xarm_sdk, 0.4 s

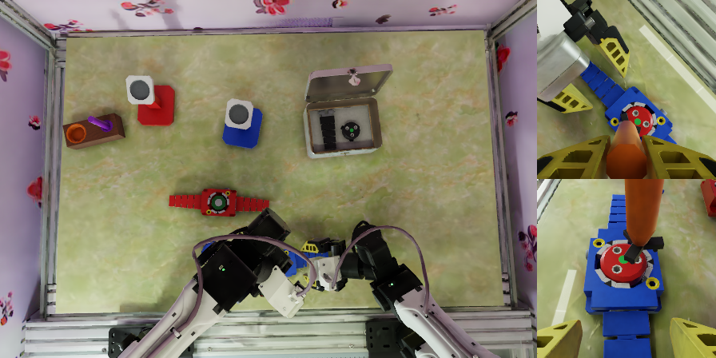R 181 -66 42, -1 84 -55, 100 6 7, 54. L 179 -1 150, -27 -45 -85, -76 64 -10, 18. Camera 307 20 862, 9 0 -100, -2 -100 0
right.set_servo_cartesian([181.2, -65.8, 41.9, 172.6, -56.5, 99.6])
right.set_gripper_position(492)
left.set_servo_cartesian([178.7, -1.3, 149.9, -173.4, -30.6, -133.8])
left.set_gripper_position(163)

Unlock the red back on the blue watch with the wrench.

right.set_gripper_position(494)
left.set_servo_cartesian([171.5, 1.7, 148.0, -176.0, -31.3, -132.9])
left.set_gripper_position(29)
